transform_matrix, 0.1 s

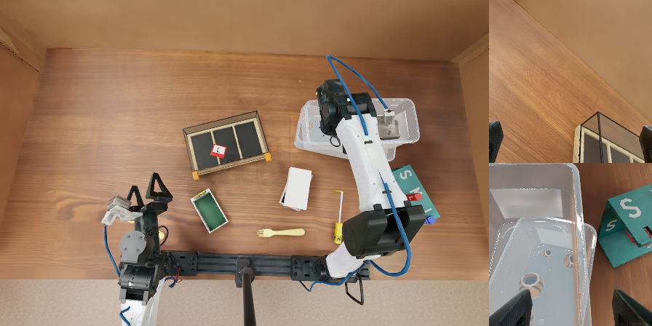R 372 -326 209, 3 -77 -64, -100 -3 0, 52. L 228 286 176, 95 25 -19, 31 -76 58, 94. Camera 156 9 862, 20 0 -98, 4 -100 0
right matrix: 0.018 -0.999 0.029 0.372 -0.642 -0.034 -0.766 -0.326 0.767 -0.005 -0.642 0.209; gripper: 0.052
left matrix: -0.005 0.314 0.950 0.228 0.605 -0.755 0.252 0.286 0.796 0.576 -0.186 0.176; gripper: 0.094

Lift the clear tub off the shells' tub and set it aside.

right matrix: 0.059 -0.998 0.010 0.367 -0.642 -0.045 -0.765 -0.326 0.764 0.039 -0.644 0.193; gripper: 0.051
left matrix: -0.005 0.313 0.950 0.228 0.605 -0.755 0.252 0.286 0.796 0.576 -0.186 0.176
